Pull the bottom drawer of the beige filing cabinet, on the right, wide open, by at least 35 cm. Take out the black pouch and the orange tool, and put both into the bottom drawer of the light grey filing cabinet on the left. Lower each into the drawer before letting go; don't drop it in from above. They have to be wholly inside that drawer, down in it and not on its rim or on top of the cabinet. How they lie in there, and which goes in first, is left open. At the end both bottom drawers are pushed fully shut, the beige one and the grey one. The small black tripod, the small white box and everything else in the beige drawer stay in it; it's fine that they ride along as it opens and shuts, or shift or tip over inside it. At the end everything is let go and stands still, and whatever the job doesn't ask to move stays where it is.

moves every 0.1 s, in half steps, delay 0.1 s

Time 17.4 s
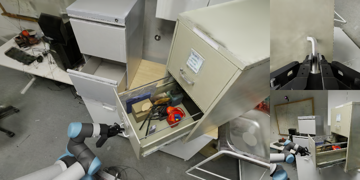C552 R483726343579557522448582476012

R495502497500500500517
R495502497500500500509
R495502497
R497502498
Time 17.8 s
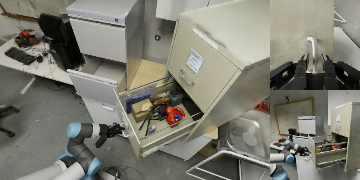C552 R483726343580556522448582476029

hold
hold
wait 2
R490494497500500500505
R480486495500500500505
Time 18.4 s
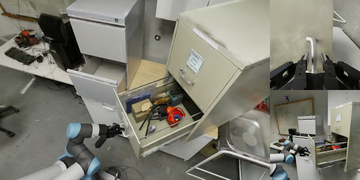C552 R482726343579557522448582476028

R467468489497498501505
R456448487496496502505
R463412484487486506500
R470380484478476510500
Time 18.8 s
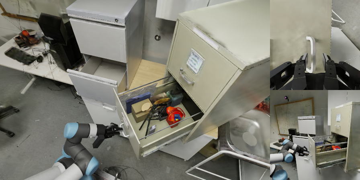C552 R479723342579558522448581474033

R484342483466466517511
R493312484456458522511
R499292483449454526511
R501282482446450528511
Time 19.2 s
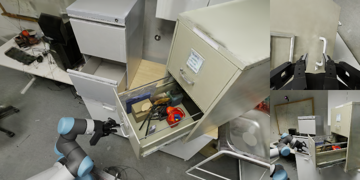C552 R477707340572565523447573457038

R506278478445446530512
R511280478445442530511
R526302481445434525511
R542324485446426523511
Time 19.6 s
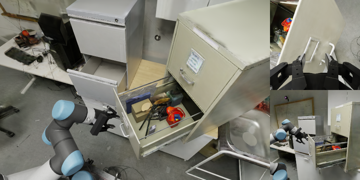C552 R478681338559579520452554431049

R569358495445412518512
R590384503443400512511
R623420513442382507511
R648446522440368503511
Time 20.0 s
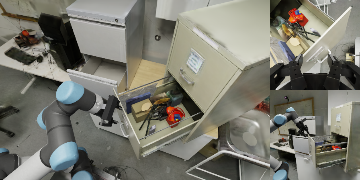C552 R484663337545588518477531408060

R672474529438354498513
R687492534438346495511
R699506538436338494511
R707514541437334492511
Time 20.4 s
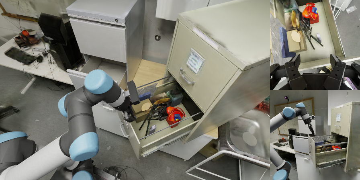C552 R502659340534592517530506405071

R712528544437330492509
R715540546436330494508
R705560544442342495508
R691578543447354498508
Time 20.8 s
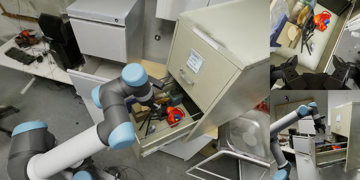C552 R524661345527595513581485443080

R669600541457376502500
R644616540465396504500
R620630537474416508500
R605638535480432509500
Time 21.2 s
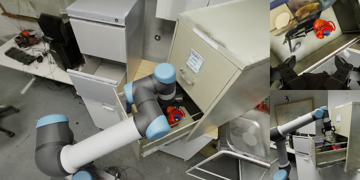C552 R545672350520598507598480497085

R594644534484442511500
R589650535486448512500
R579644532486452512500
R573636530488458512500
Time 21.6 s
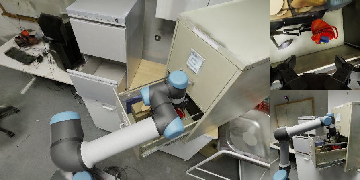C552 R557689354514599504596485524085

R557608523490466508500
R543586517493474508500
R529556510495482504500
R519536507498490503500
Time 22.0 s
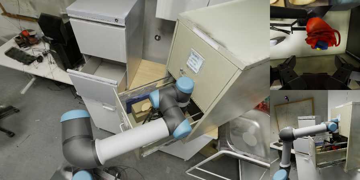C552 R564703356510599502592490539085

R511520505499494502500
R508512502
R505508503
R503506502
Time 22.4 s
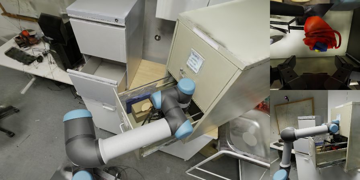C552 R565705357509600501590491542085

R503504502
hold
hold
hold
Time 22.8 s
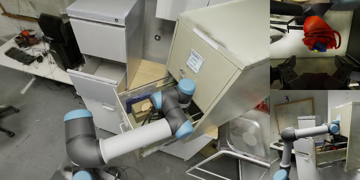C552 R566706357509600501590491542085

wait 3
R503508499
R507518497497500498500
R515544495
R520570494492500498500
R520584494492500498500
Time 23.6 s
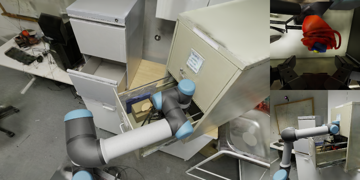C552 R567708357509600501590491542085

R518590494494500499500
R515584495
R510576495
R508564495
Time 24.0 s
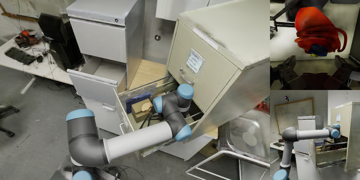C552 R569718357510599499590491542085

R505554496
R505538496
R503524495
R503514495
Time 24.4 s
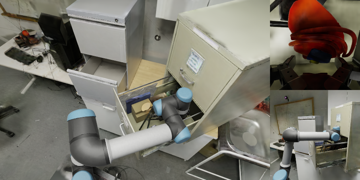C552 R569725357510599498590491543085

R501508494
R500506496
R500504496
R500504496
